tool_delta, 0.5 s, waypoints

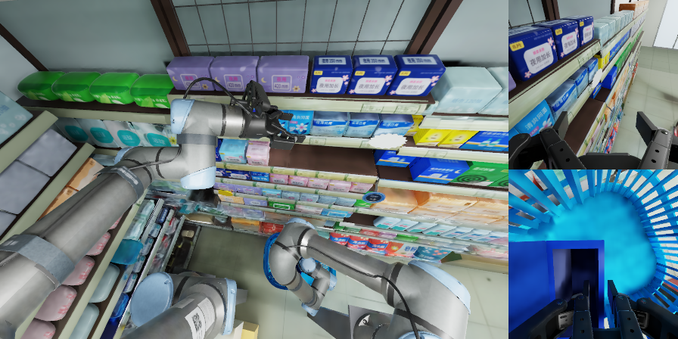R 185 1424 147, 5 100 6, 83 0 -56, 25. L 84 383 385, 89 41 22, 24 0 -97, 85. Camera 765, -8 83 55, 100 10 0

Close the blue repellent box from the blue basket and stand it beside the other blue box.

R500501500501499500475 L500500500500500500501
